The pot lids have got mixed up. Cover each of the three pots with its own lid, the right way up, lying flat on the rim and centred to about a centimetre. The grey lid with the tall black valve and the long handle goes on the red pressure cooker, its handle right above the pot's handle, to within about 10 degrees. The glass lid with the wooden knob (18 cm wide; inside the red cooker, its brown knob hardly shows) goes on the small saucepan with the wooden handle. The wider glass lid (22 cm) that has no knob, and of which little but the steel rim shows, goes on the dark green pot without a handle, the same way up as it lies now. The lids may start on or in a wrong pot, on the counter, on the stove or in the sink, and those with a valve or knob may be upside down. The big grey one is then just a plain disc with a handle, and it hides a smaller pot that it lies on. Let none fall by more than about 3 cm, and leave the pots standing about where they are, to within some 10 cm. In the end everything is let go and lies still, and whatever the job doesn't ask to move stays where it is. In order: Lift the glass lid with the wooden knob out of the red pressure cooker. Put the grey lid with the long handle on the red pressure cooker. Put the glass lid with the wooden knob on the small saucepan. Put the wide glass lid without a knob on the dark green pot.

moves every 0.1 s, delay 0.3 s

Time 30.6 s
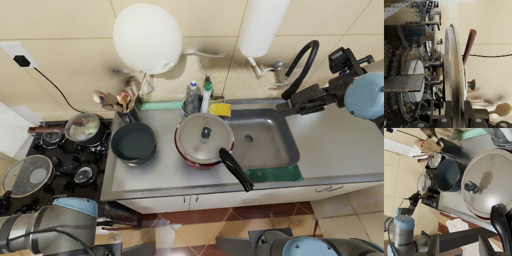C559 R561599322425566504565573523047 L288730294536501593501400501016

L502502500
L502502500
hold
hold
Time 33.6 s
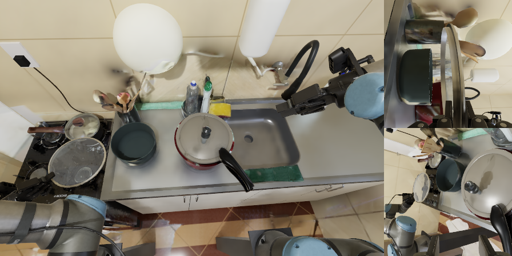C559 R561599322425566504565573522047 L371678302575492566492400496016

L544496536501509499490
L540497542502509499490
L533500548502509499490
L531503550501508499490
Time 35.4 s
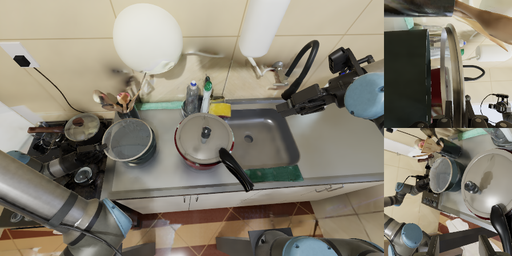C559 R561599322425566504565573522047 L410682334589488544489401496016

L499510500
L499508500
L499506500
L500505500
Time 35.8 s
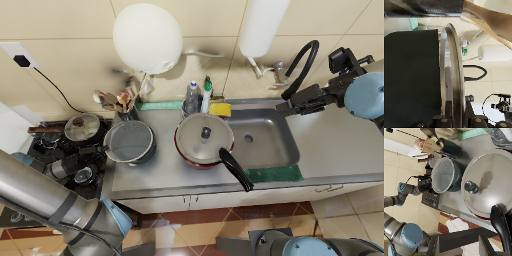C559 R561599322425566504565573522047 L410686334589488544489401496016

L500503500
hold
L499500500500500500521
L499500500500500500521
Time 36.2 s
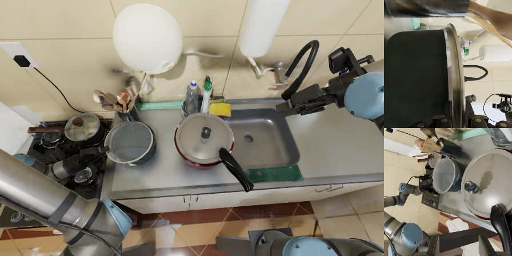C559 R561599322425566504565573522047 L410688333589488544489401496016

L499500500500500500521
L499500499500500500513
L496500498
L493500497
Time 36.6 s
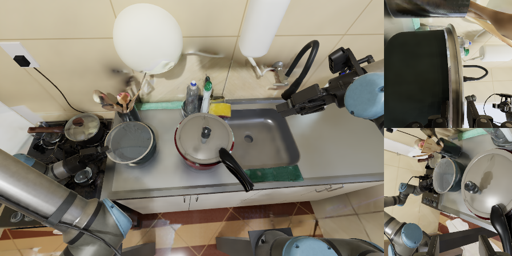C559 R561599322425566504565573522047 L410688334589488544489401495030

L489499495
L487499493
L486498493
L488498494
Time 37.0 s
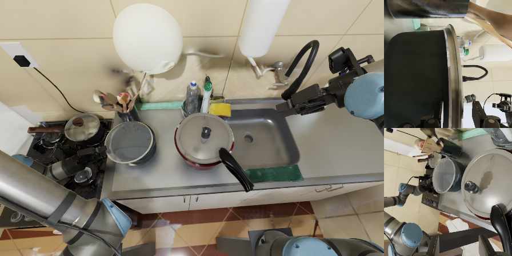C559 R561599322425566504565573522047 L408688333589488544489401495037

L492498497
L495498498
L498498499500500500463
L498499499500500500463
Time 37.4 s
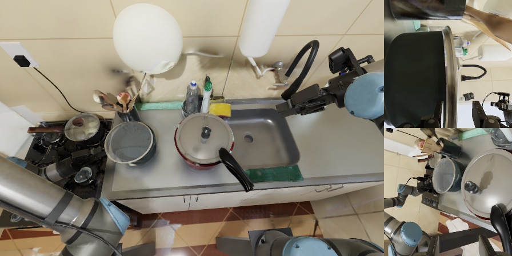C559 R561599322425566504565573522047 L404688331589488544489401495037

L499499500500500500464
L499499500500500500480
L500499500500500500494
hold
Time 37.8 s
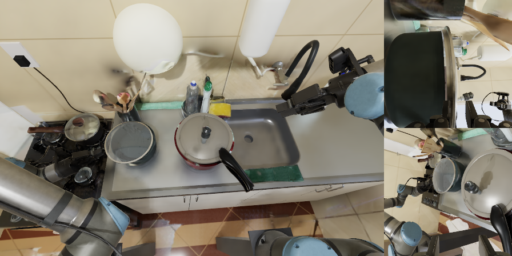C559 R561599322425566504565573522047 L403688330589488544489401495014

hold
L503500501
L506501503
L508502504
L509501504
L509501504
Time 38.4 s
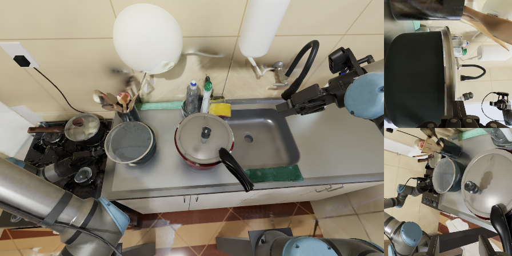C559 R561599322425566504565573522047 L403688330589488544489401496000

L509501504
L508500504
L508500503
L506500503
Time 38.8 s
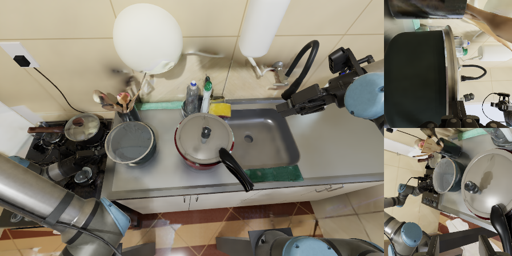C559 R561599322425566504565573522047 L406688332589488544489401496000

L504500502
L502500501
hold
hold
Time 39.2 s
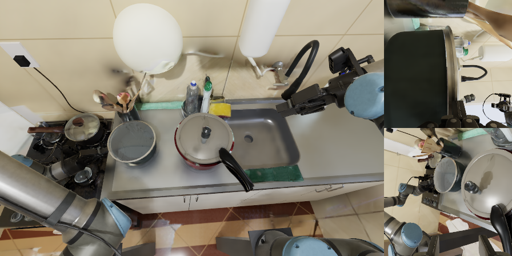C559 R561599322425566504565573522047 L408688333589488544489401496000

hold
L493499497500500500514
L486498494
L475490486500500500521
L470482481500500500510
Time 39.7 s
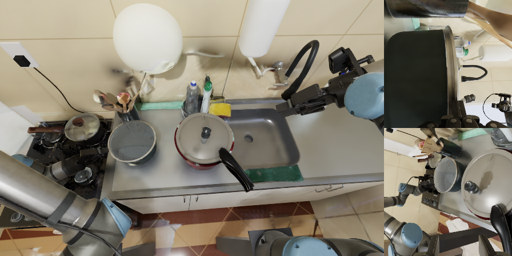C559 R561599322425566504565573522047 L409688333589488544489401496001

L468467475500500500540
L471457472500500500534
L477456474500500500540
L481462477500500500540
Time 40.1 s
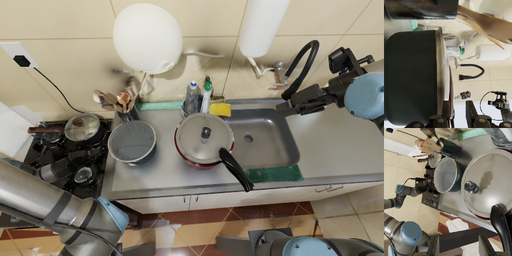C559 R561599322425566504565573522048 L400684327589488544489401495022

L487474484500500500540
L490481488500500500532
L496491495500500500521
L498496498500500500509
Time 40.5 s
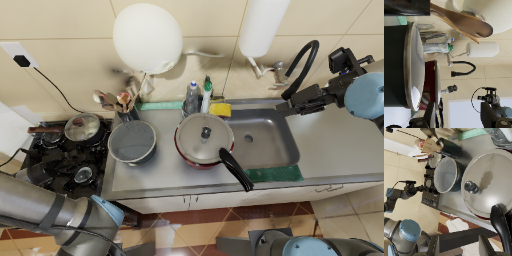C559 R561599322425566504565573522048 L392669319589488544489401495061

hold
hold
hold
hold
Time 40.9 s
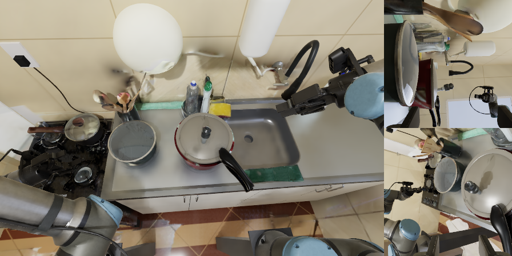C559 R561599322425566504565573522048 L390666316589488544489401495088

hold
hold
hold
hold
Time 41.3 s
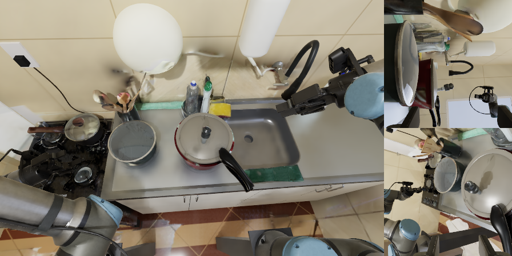C559 R561599322425566504565573522048 L390666316589488544489401495088

hold
hold
hold
hold
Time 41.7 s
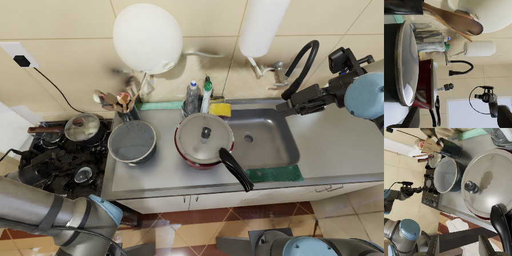C559 R561599322425566504565573522048 L390666316589488544489401495088

hold
hold
hold
hold
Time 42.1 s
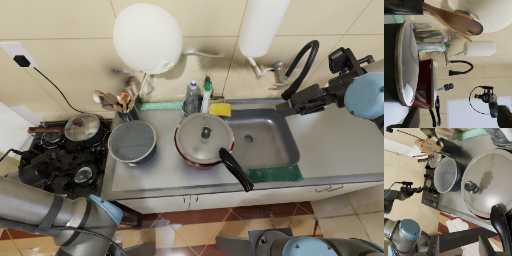C559 R561599322425566504565573522048 L390666316589488544489401495088

done
